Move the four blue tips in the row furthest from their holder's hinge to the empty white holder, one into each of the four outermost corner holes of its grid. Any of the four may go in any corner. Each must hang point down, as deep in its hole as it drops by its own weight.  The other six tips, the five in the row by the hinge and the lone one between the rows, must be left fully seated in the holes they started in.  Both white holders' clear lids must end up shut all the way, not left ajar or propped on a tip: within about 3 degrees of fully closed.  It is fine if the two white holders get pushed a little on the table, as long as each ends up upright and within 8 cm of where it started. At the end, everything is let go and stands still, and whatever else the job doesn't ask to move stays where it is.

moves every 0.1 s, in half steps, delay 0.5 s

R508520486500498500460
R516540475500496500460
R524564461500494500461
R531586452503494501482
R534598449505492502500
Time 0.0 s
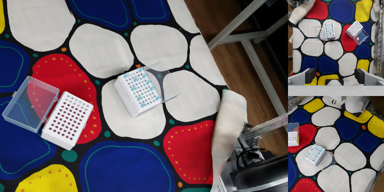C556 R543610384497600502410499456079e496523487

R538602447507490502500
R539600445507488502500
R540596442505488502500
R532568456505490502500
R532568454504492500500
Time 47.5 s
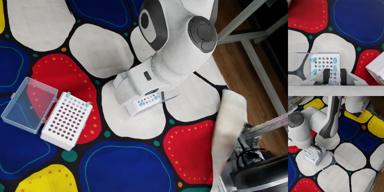C556 R571668338499600500415499448021e535535411

hold
hold
hold
R499510498
R501518497
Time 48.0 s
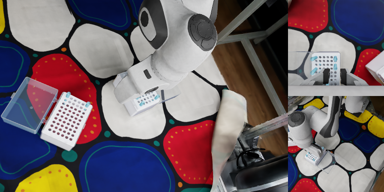C556 R571668339499600500415499447021e535534412

R501522497
R501526497
R502532495
R504536494
R505534492
R505534490
R506532489
R506528489
R508524488
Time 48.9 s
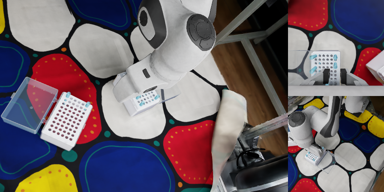C556 R570669340499600501415499448021e535535412

R508522486
R508520486
R508520486
R508520486
R506520489
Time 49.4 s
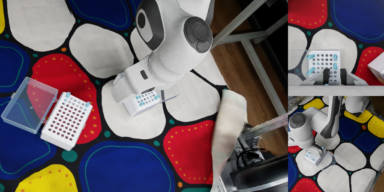C556 R570671341499600501415499447021e535536411

R506516489
R507508491
R505502492
R505498496
R502496499
R499496503
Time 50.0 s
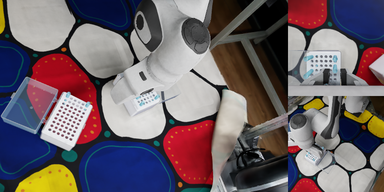C556 R570673340499600500415499447021e536537410

R500496504
R500496504
R500496504
R500496504
R500496504
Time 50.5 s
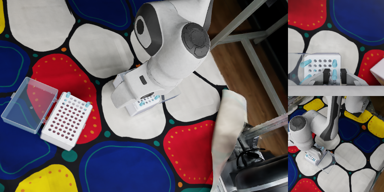C556 R571674339499600500415499447021e537538408

R498496505
R498496505
R497496503
R497496503
R499496503
R499496503
R499496503
R499496503501502497495
R499498503501502497495
R499498503500502500492
R497500503500500500495
R499500503500500500495
R499500503500500500495
R499500503500500500495
R499500503500500500495
R500500500500500500506
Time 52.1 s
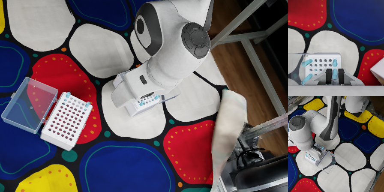C556 R571673339500600500415500448010e536538408

hold
hold
hold
R500482500
R499462503501498502500
R499424503
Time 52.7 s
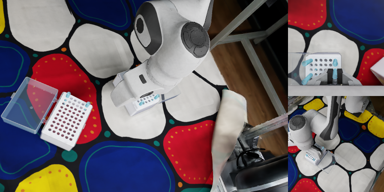C556 R571673339500600501414500448008e536537409

R497392503
R497374503
R495370504
R493394505
R491422505
R471458485
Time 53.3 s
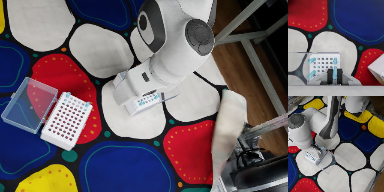C556 R571668339500600501415500448008e535535411

R450484465497500503500
R432500445
R419508433
R418510424
R443512434
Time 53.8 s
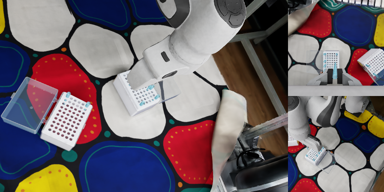C556 R572647339501600501415501448008e528526422

R448516430
R448524426
R441528418
R451528427
R446528424
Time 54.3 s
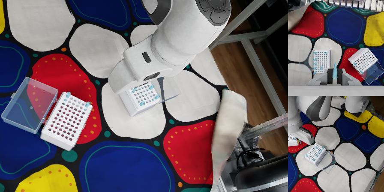C556 R559644333500600500415500448008e525525422

R443528423
R436528417
R447526428
R447536428
R452544430
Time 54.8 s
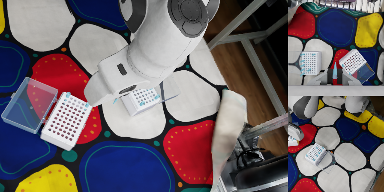C556 R548645324500600499415500447008e523527418

R453548432
R456548435
R466540444
R478542455
R486540464
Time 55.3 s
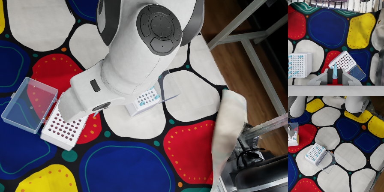C556 R538647315500600499415500447008e522531412

R492540469
R492540469
R492538469
R490538468
R490540468
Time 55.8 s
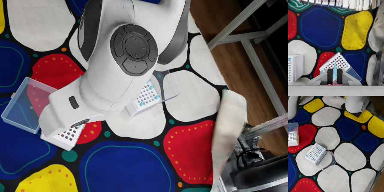C556 R532652309500600500415500448008e521535406

R490536468
R492532469
R493526471
R496522472
R496518472
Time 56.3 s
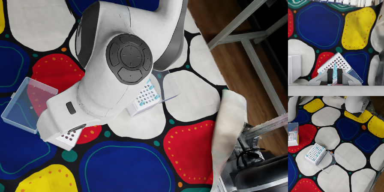C556 R531656309500600501415501447008e521537404

R496518472
R495518476
R495516482
R498510490
R500502496
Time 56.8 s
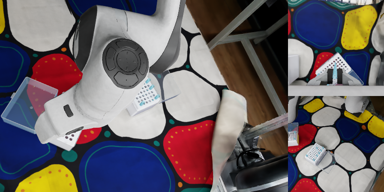C556 R531658308500600501415500447008e521538402

R503496501
R501492504
R502492506
R502494506
R502494506
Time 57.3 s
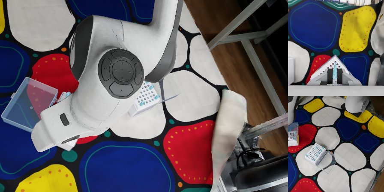C556 R530661304499600500415499448008e522541400

R500494506
R500494506
R500494506
R500494506
R498496507
R498498507
R499500509
R499500509
R498500507
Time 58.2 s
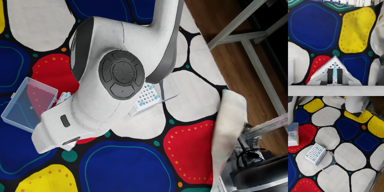C556 R530661304499600500415499448008e522541399

hold
hold
hold
hold
hold
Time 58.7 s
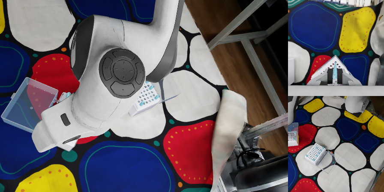C556 R530661304499600500415499448008e522541400

R499502496
R497502493
R497504493
R497506493
R497508493
R497512493
R497514493
R497516493
R497520493
R496522491
R498526490
R498530490
R498536488
R499538487
R499536485
R501536485
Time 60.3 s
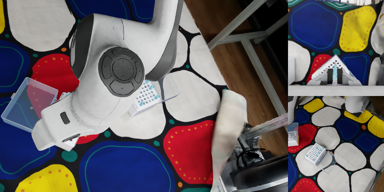C556 R530661305499600501415500448008e522541400

R500536483
R500534483
R500536483
R500536483
R500534483
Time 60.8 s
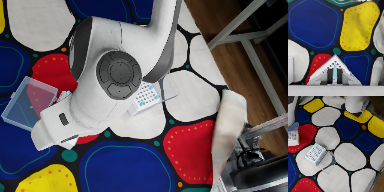C556 R530663306499600502415500448008e522542399

R499536485
R499536485
R499534485
R499536485
R501536487
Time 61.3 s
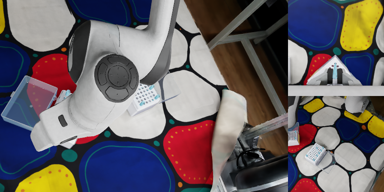C556 R530666306499600502415500448008e522543398

R501534487
R501530485
R501524485
R501522485
R500520483
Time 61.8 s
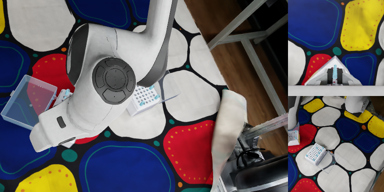C556 R529669307499600502415500448008e522544397

R500520483
R501518485
R501514487
R502506489
R503500490
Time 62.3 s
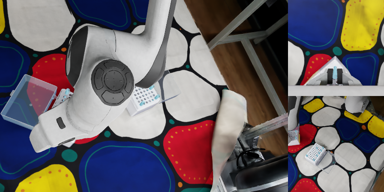C556 R530671307499600502415500448008e522545396

R502498495
hold
hold
hold
hold
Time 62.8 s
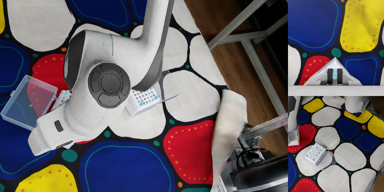C556 R529673306499600500415499448008e522547394

hold
R501500502502500499515
R501500502502500499515
R501500502502500499511
hold
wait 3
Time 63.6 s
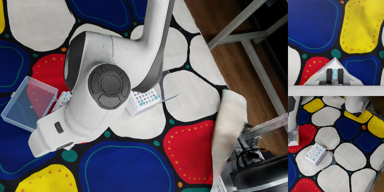C556 R530673305499600500415499448017e522547394

hold
R500472500
R500446500
R521414516
R541388536
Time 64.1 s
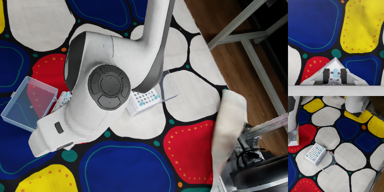C556 R530673305500600501415500448022e522547394

R564404555
R577432573
R581464585
R556486575500504504500
R550492571498504505500
R549492567496504506500
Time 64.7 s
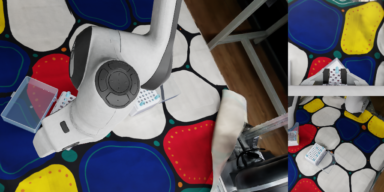C556 R533665304501600501415501447022e522544397

R559488572496504506500
R547486561496504506500
R552484564493502505500
R552482564493502505500
R559484570494502507500
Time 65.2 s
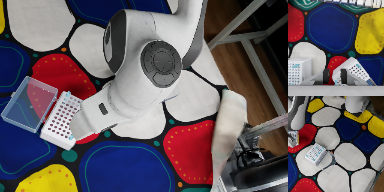C556 R548659313502600503416503446022e526538404

R544484560494502507500
R544494560493502505500
R539504558493502505500
R536510555493504505500
R533510552493504505500
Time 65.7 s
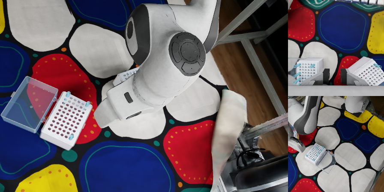C556 R560659322502600503415503447022e530536408

R522506541493502505500
R509512529493502505500
R499516520493502505500
R493522515494502507500
R492524514494502507500
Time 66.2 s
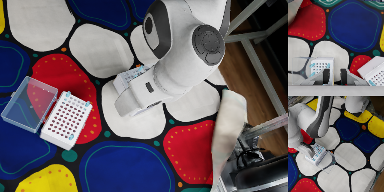C556 R571661330502600503415503447022e533535410

R494526513493502505500
R496526512493502505500
R499524513493502505500
R499520513493502505500
R498514511493502505500
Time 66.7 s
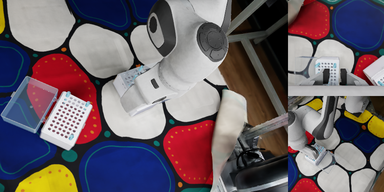C556 R574663333502600503416503447022e535535411

R498508511493502505500
R497504510495502504500
R497502510495502504500
R497502510495502504500
R497502510495502504500
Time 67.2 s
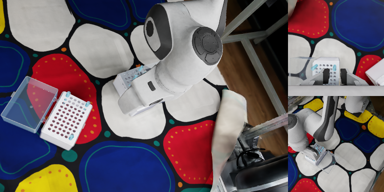C556 R574667333502600503416503447022e536537409

R497502510495502504500
R497502510
R496498506
R494496502
R494494500
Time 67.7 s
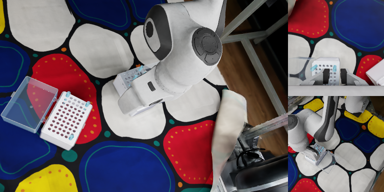C556 R574667334501600502415502447022e536537409

R495494498
R496494500
R498494501
R501494502
R501496502
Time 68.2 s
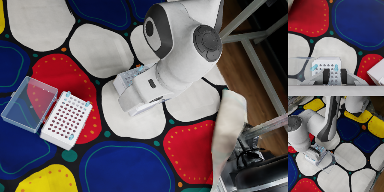C556 R574669335500600501415500447022e536537409

R499498503
hold
hold
hold
hold
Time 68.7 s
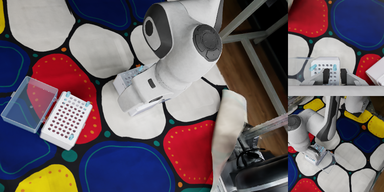C556 R574668334500600500415500447022e536537409

hold
R502508499
R502516499
R502520499
R504526499
R503530497
R504534494
R506534493
R507534491
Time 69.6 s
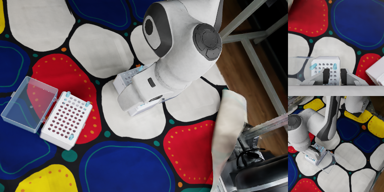C556 R573668335499600500415500447022e536537410

R507532491
R507526491
R509522490
R509520490
R509518490
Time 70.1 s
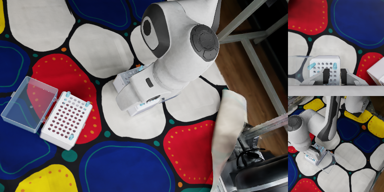C556 R573670336499600501415500447022e537537409

R509518490
R509518490
R507514491
R507508491
R505502492
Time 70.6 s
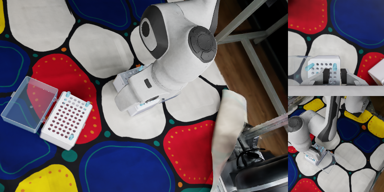C556 R573671336499600501415500447022e537538408

R505498496
R504496499
hold
hold
R497498503
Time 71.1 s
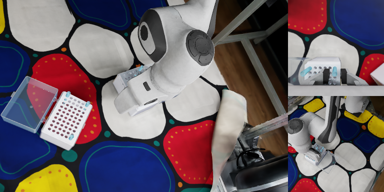C556 R573674335499600500415499447022e538540407

R497498503
R497498503
R497498503
R497498503
R497498503
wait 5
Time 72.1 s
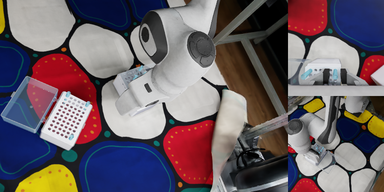C556 R574674334499600500415499447022e538540407

hold
R499498503500502500495
R499498503500502500495
R499498503500502500492
R499498503500500500495
R499498503500500500495
R499498503500500500495
R499498503500500500495
R499498503500500500495
R499498503500500500506
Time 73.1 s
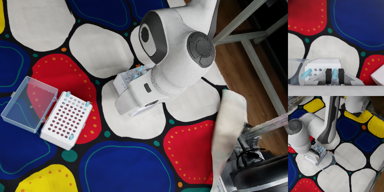C556 R574674335499600500415500448011e538540406

hold
hold
hold
R499480503
R499462503
R499424503
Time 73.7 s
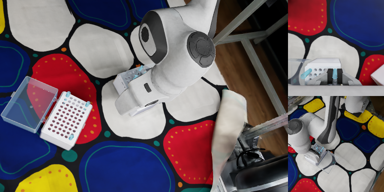C556 R574674335499600501415500448008e538540407

R499392503
R498374501
R496370501
R494396502
R494424502
